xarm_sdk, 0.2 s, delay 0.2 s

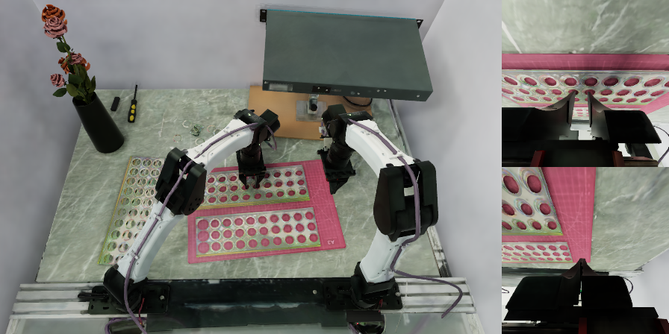R 283 -251 86, -2 -1 -100, 9 -100 0, 0. L 336 -17 20, 0 0 -100, 9 -100 0, 25. Camera -170 6 949, 52 -2 -85, -2 -100 1
right.set_servo_cartesian([282.6, -251.1, 85.8, 179.8, 0.9, 5.3])
right.set_gripper_position(0)
left.set_servo_cartesian([336.5, -16.9, 19.7, -179.8, 0.2, 5.0])
left.set_gripper_position(252)

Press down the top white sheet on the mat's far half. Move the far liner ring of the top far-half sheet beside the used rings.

right.set_servo_cartesian([282.5, -251.2, 85.8, 179.8, 0.9, 5.3])
left.set_servo_cartesian([336.2, -16.7, 55.6, -182.2, -1.8, 4.9])
left.set_gripper_position(262)
